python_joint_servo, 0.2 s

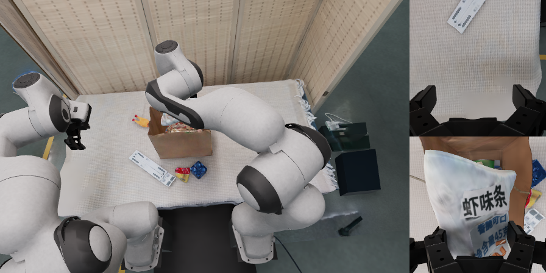R joints 10 -5 23 -118 1 113 78, 439 47 335, 1 -1 -100, -100 -1 -1, 61. L joints 8 -35 17 -144 10 109 65, 327 420 341, 0 0 -100, -100 2 0, 85. Camera -122 -35 1132, 47 -2 -88, -6 -100 -1
right.servo_j([0.180, -0.088, 0.408, -2.053, 0.022, 1.969, 1.355])
right.gripper.move(0.061)
left.servo_j([0.136, -0.619, 0.297, -2.510, 0.175, 1.899, 1.129])
left.gripper.move(0.085)

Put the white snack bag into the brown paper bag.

right.servo_j([0.186, -0.079, 0.406, -2.038, 0.035, 1.964, 1.349])
